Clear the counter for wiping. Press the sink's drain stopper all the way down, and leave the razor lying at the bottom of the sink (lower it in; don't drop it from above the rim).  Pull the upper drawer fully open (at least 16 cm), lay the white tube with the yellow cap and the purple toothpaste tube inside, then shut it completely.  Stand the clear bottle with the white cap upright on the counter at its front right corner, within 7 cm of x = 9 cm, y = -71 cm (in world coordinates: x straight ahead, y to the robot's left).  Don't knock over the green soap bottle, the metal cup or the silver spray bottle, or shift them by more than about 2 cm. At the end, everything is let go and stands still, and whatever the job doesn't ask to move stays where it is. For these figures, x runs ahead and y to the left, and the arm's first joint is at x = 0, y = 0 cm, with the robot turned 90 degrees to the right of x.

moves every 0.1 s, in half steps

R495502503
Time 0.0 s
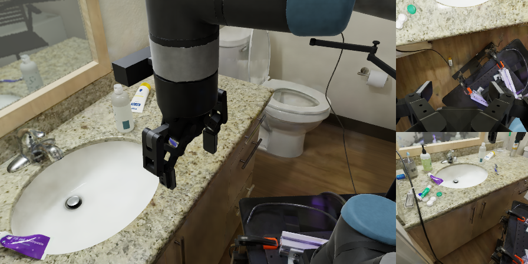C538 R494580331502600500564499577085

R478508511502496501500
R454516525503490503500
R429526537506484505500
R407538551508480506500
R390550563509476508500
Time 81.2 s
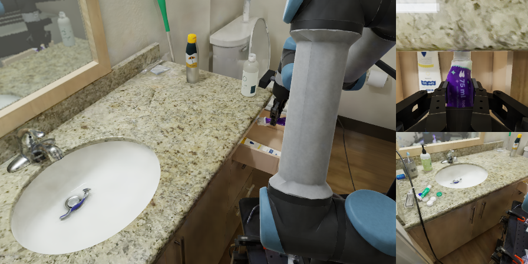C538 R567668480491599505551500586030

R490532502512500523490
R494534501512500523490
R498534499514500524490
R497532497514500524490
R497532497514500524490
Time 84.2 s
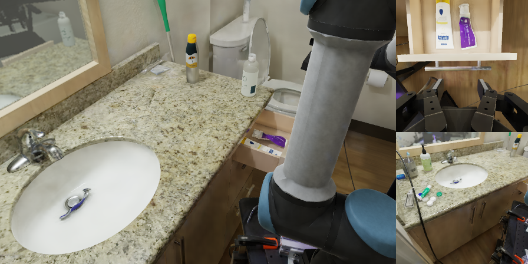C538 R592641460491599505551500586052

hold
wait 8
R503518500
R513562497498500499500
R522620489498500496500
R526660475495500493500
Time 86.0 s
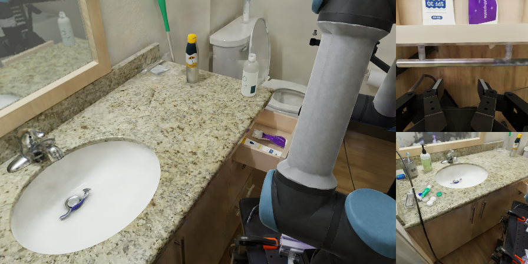C538 R597678452495600503551500586052

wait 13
R493500505
R487500510
R481500513
R483500512
R481500511
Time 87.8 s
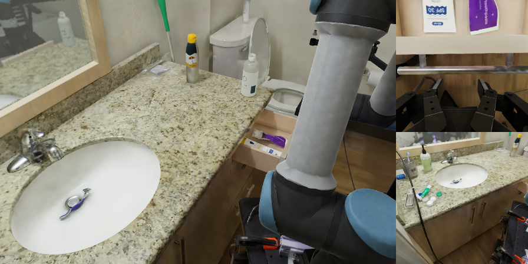C538 R594678454495600503551500586052

R480500512
R481498513502500501500
R481498513502500504500
R480498515503500505500
R479500516505500507500
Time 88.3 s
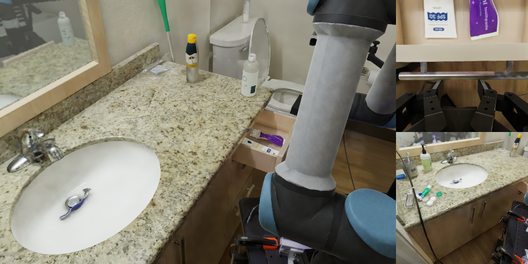C538 R590678456493600504551501586052

R480500515505500504500
R481500513503500505500
R479498514503500505500
R477498515505500507500
R479498516505500507500
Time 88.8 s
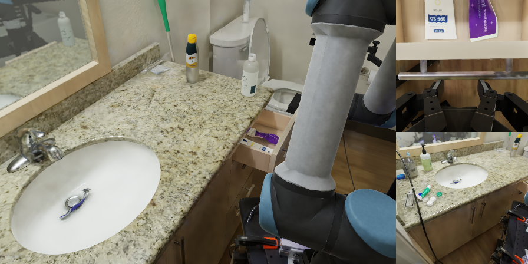C538 R586678458489599506551500586052

R480500515503500505500
R480500515503500505500
R479500514503500505500
R477498515505500507500
R477498515505500507500
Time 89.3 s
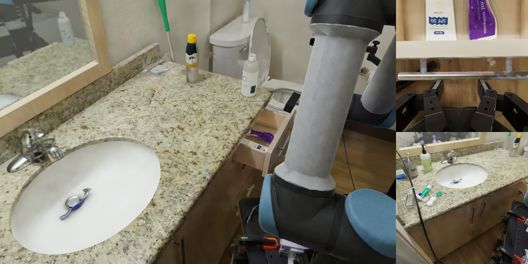C538 R582679461484598509551501586052

R477498515506500505500
R479500516503500505500
R477500515503500505500
R477500515505500507500
R479498514505500507500
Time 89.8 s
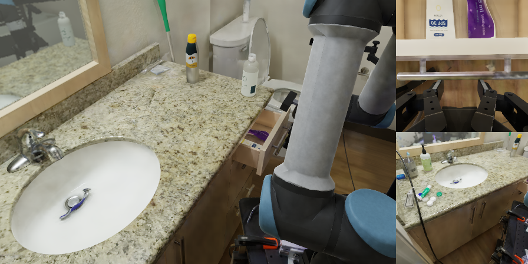C538 R578679464480597511551500586052

R479500514507500508500
R479500514505500509500
R477500515505500509500
R479498514505500509500
R479498514507500508500
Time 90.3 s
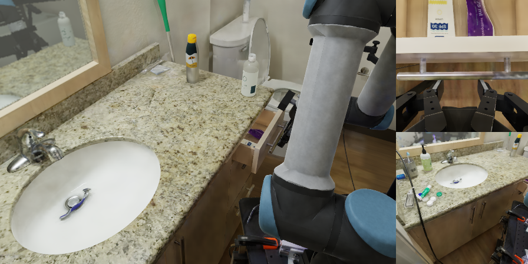C538 R574679466473595515551501586052

R479498514508500509500
R477500515507500511500
R479500514507500511500
R479500514505500509500
R479500514507500508500
